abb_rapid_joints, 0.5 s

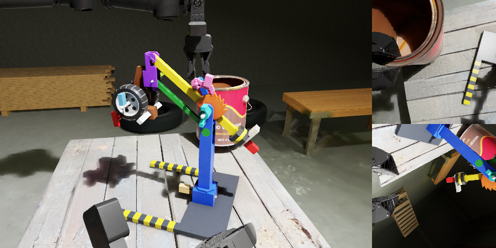R joints 115 -119 -70 -67 -25 -46 -21, 567 -283 133, 80 59 -12, 48 -51 71, 33. L joints 83 147 81 -58 7 13 -83, 617 263 206, 3 -2 -100, -98 22 -3, 15. Camera 424 -588 467, 16 90 -41, 99 -17 0
T_ROB_R: MoveAbsJ [115.1,-118.6,-69.6,-67.2,-24.5,-46.4,-20.8], vmax, fine, tool0;
T_ROB_R: g_MoveTo 33.2;
T_ROB_L: MoveAbsJ [82.6,146.8,81.0,-57.6,6.8,13.1,-82.8], vmax, fine, tool0;
T_ROB_L: g_MoveTo 14.6;

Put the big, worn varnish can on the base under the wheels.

T_ROB_R: g_MoveTo 34.2;
T_ROB_L: MoveAbsJ [81.6,142.2,80.5,-67.5,6.5,17.3,-83.0], vmax, fine, tool0;
T_ROB_L: g_MoveTo 0.0;
